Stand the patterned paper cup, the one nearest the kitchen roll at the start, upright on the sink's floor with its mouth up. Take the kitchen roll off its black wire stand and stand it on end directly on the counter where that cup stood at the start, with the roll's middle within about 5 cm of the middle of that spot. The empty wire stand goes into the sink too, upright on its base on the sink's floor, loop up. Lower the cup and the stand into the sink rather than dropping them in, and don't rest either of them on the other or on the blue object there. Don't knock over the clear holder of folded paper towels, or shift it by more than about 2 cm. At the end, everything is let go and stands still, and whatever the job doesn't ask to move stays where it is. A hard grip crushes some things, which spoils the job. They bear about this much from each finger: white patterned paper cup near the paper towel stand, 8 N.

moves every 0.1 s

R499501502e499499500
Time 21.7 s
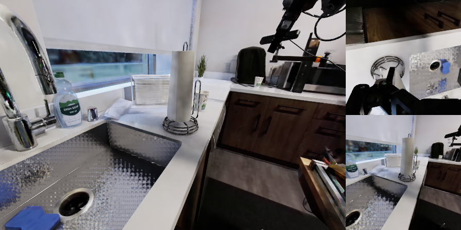C523 R566490362464592486457471414087e684437296

R496504509501502500500e495497501
R491508520503505500500e489494503
R487512530505507500500e483491505
R485515536507509500500e479489506
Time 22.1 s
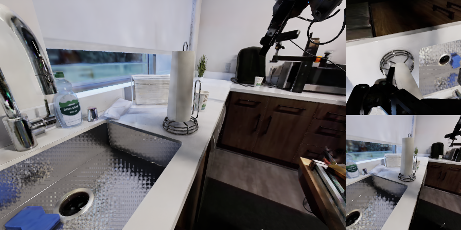C523 R562494371463593494451475417087e678435298

R485518543508510500500e474488507
R484521548509511500500e470488510
R484524552509511500500e467488513
R485526554511511500500e465489516
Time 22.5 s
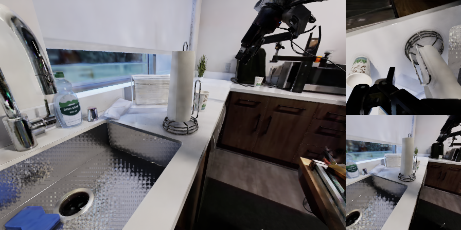C523 R555503391463592512438485423087e666430302

R487526555511511501500e464491517
R489528554511510502500e463493520
R491530552511509502500e463495522
R492530549512508502500e463497525
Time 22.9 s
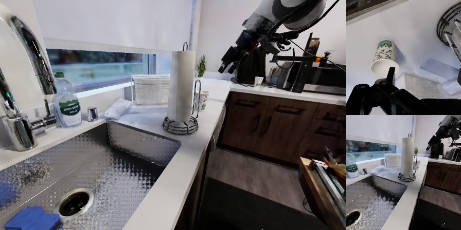C523 R551515414463588532428495431087e651427311

R493530544511507502500e464500526
R495530540510506503500e466503527
R496529536509505504500e469505528
R497528530509504504500e472507528
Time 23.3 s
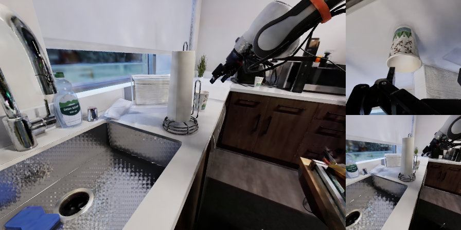C523 R549528430463580546422500437087e637428321

R498527524508503504500e475508526
R500525520507502504500e478509524
R499522515505502505500e481509522
R499518511504501504500e485509519
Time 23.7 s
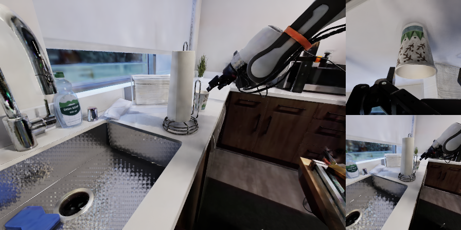C523 R548539437460574554420501440087e628432331

R500514508503500503500e489507515
R500510506502501503500e492506511
R500505504e495504506
R499501502e498502502
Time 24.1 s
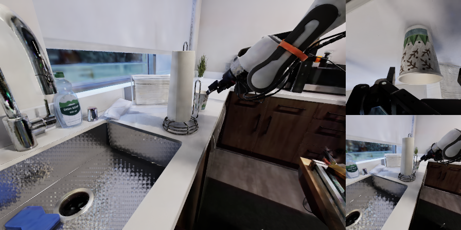C523 R549543439458571556420500440087e624434335

hold
hold
hold
hold
R495506505
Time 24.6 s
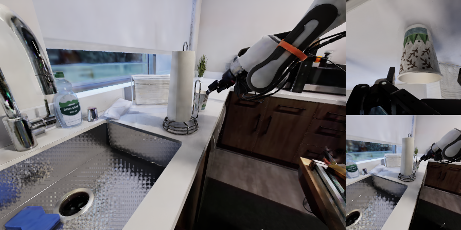C523 R548543439458571556420500440087e624435336

R491512511
R487519518
R486520520
R487518517
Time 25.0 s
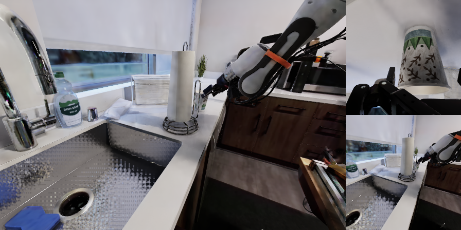C523 R544550445458571556420500440087e618440343

R488517516
R490515514
R491514512
R493510509
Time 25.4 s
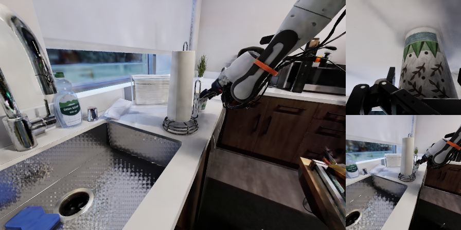C523 R540556450458571556420500440087e613445348

R494507507
R497503504
R498502501
R499500500501500500491
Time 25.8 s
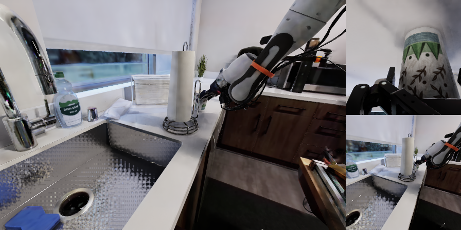C523 R539558452458571556420500440086e612446350

R500500501501500500491
R500501500501500500494
hold
R500501501
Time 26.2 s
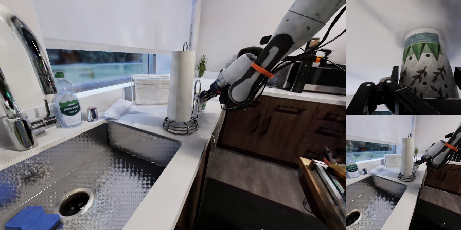C523 R539558452458571557420500440079e612447350

hold
R499492501
R499485501
R501478499
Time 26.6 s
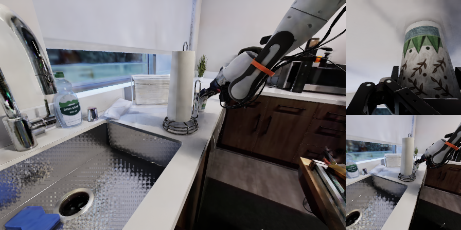C523 R538554453458570557420500441079e613445348

R502477496
R505470492
R508462489
R507474492
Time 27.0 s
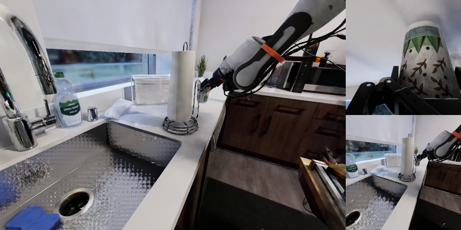C523 R540540450458570557420501441079e619439342

R503493495
R499507500
R498502501
R500497501
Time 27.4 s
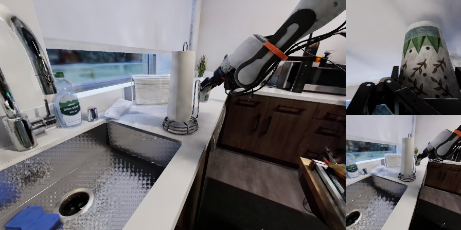C523 R540540450458571557420501440079e620438341

hold
hold
hold
hold
R507500489
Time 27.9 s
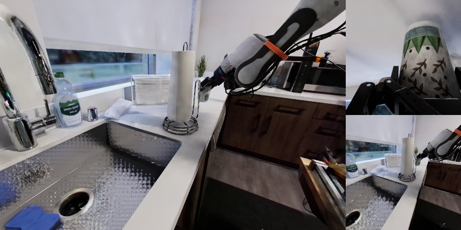C523 R541540449458571557420500440079e621437340

R514500479
R520499470
R521499470
R520499472
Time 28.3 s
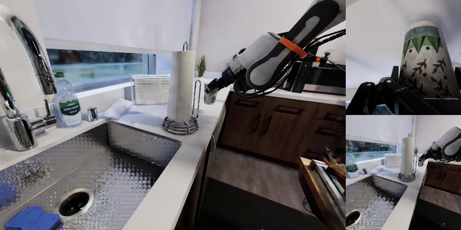C523 R549540438458571557420500440079e625433333

R519499471
R518499469
R517500469500499500500
R512500468500498500500
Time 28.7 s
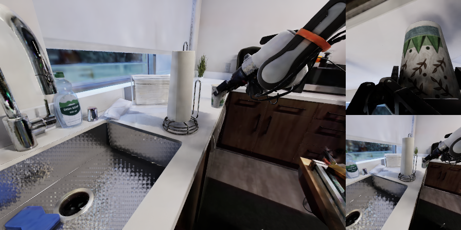C523 R556540425457571556420500439079e632430325

R508499468500497500500
R503499465
R496499466501495501500
R491499467501492500500
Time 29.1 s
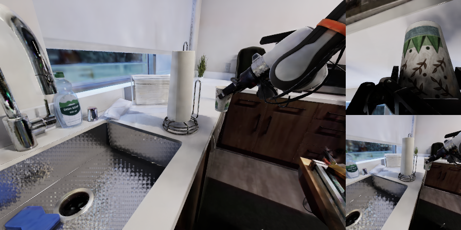C523 R556540411454571553425500434079e638428319

R489500469500492500500
R486499470500493500500
R481500470500493500500
R481500471500493500500
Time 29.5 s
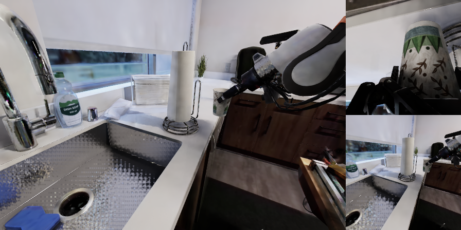C523 R550540399449571548432500427079e641427316

R482499472500493501500
R482499471500493501500
R482500471500493500500
R481499472500493500500
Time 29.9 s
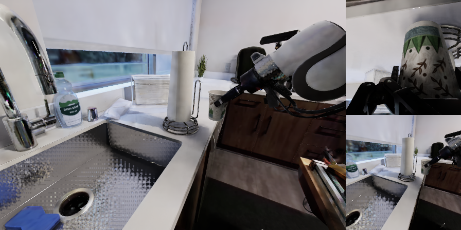C523 R541540385443571541441500419079e642427314

R481499472500493500500
R482500472500493500500
R481500471500493500500
R480500471500492501500
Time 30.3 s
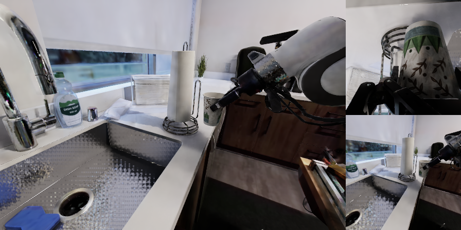C523 R533540372439571535451500413079e641427313

R480500472500492501500
R478501475500493500500
R475502477500493500500
R472502477499492500500
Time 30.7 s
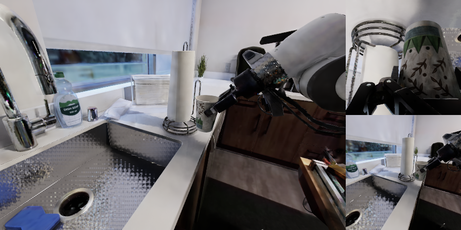C523 R524540360435571527462500408079e638427313

R472503482499492500500
R470503485500493500500
R468503485500494500500
R466504487500496500500
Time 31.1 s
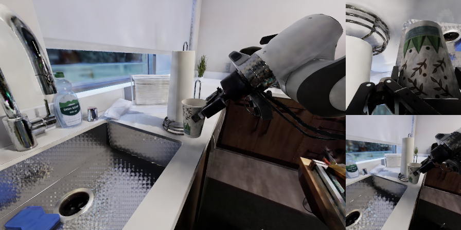C523 R512541353432571520471500404079e629429315

R466504491500498499500
R465505493
R463505495
R464506500500499499500
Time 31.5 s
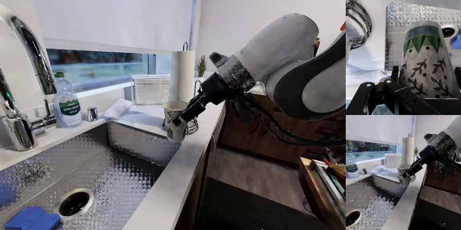C523 R498543349433572519473500404079e619432315

R464506502
R464505504
R464506503499499499500
R464507505
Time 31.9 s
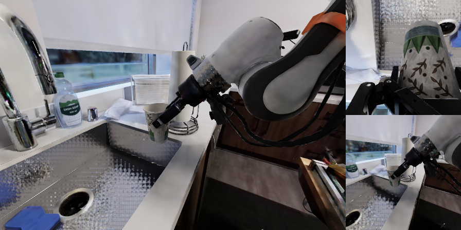C523 R484546350434573517474500403079e608436317

R464506508
R463506504500499499500
R464507503
R464505506
